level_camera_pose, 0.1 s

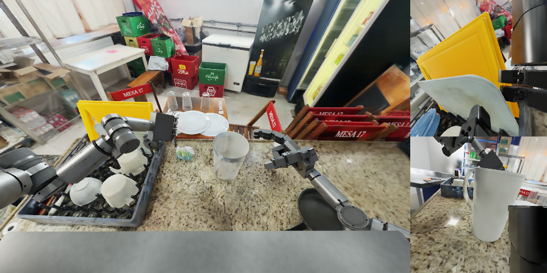R 251 487 331, -94 31 -17, -10 -69 -72, 162, tips -101 4 163, -215 -173 118, -194 -199 119, -51 -80 42, -35 -101 41. L -285 526 514, -86 32 40, 44 5 90, 43, tips -108 54 143, -117 98 143, -95 117 144, -47 84 40, -28 103 41. Base. Camera 725, 0 73 68, 100 -1 0
R563622333406531483490431428162t500500500i500500500m500500500r500500500l500500500 L429632379414532540544505590043t500500500i500500500m500500500r500500500l500500500 B500500500

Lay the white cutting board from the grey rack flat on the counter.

Rt500499500i501500501 L428632378414532540544505590041i501499500
